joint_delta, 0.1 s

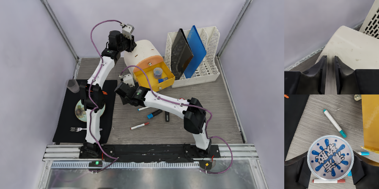R joints 62 115 103 -42 31 31, 292 101 155, 68 22 -70, 34 -94 5, 65. L joints -16 128 125 -12 18 5, 614 81 268, 79 -55 -26, -57 -82 1, 15. Camera -160 8 963, 50 3 -87, 0 -100 -3

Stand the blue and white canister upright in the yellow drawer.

R508376498393521520460 L500500500500500500499
